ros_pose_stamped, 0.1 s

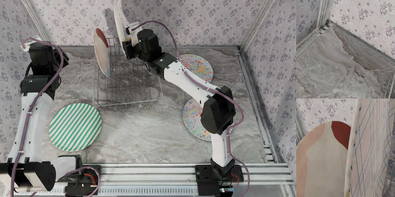R 472 90 314, 76 59 -28, 59 -80 -10, 3. L 363 366 344, 84 34 -44, 48 -83 27, 52. Camera -171 3 931, 51 0 -86, 0 -100 0
right_pose: {position: {x: 0.4724, y: 0.0905, z: 0.3142}, orientation: {x: -0.769, y: -0.218, z: -0.558, w: 0.225}}
right_gripper: {position: 0.0028}
left_pose: {position: {x: 0.3625, y: 0.3663, z: 0.3444}, orientation: {x: -0.797, y: -0.287, z: -0.531, w: 0.019}}
left_gripper: {position: 0.0521}

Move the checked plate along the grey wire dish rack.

right_pose: {position: {x: 0.4823, y: 0.0940, z: 0.3214}, orientation: {x: -0.776, y: -0.177, z: -0.574, w: 0.193}}
right_gripper: {position: 0.0000}
left_pose: {position: {x: 0.3628, y: 0.3662, z: 0.3445}, orientation: {x: -0.797, y: -0.286, z: -0.531, w: 0.020}}
left_gripper: {position: 0.0523}
